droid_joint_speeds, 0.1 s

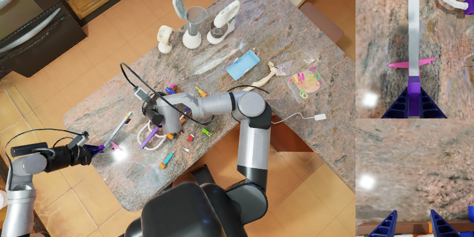R joints -88 -54 72 -108 -62 67 -35, 485 -65 109, 53 20 -82, 43 -90 6, 42. L joints -57 80 -49 -85 121 74 144, 385 242 95, -2 -58 -81, -92 -30 23, 14. Camera 223 -84 960, 15 -7 -99, -43 -90 0

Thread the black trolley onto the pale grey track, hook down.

[0.00, 0.00, 0.00, 0.00, 0.00, 0.00, 0.00, 0.59, 0.92, 0.46, 0.56, -0.53, 0.49, -0.73, 0.75, 1.00]
